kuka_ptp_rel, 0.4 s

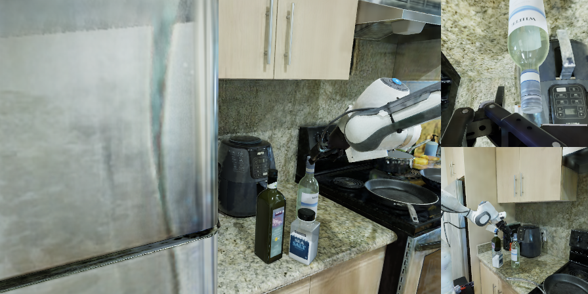R joints -3 -36 1 -157 4 161 -5, 492 -15 307, 62 -1 -78, 2 100 0, 88. Camera -171 641 575, 89 -37 -24, -39 -92 0

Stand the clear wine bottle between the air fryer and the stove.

PTP_REL {A1 0.52, A2 0.01, A3 -0.60, A4 0.20, A5 -2.20, A6 -0.31, A7 1.86}
GRIP(87.3)
